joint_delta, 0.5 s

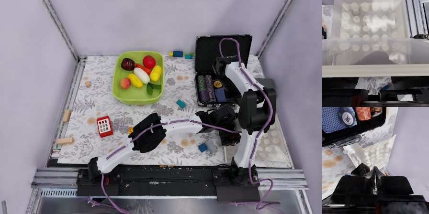R joints 9 113 95 -81 34 15, 317 -343 143, -3 -57 -82, -4 -82 57, 2. L joints -69 147 121 -12 21 14, 191 -320 47, -6 -81 -58, -100 6 2, 83. Camera -182 6 950, 51 2 -86, 1 -100 -2

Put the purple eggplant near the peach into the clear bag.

R500500500500500500498 L496530544504519510488
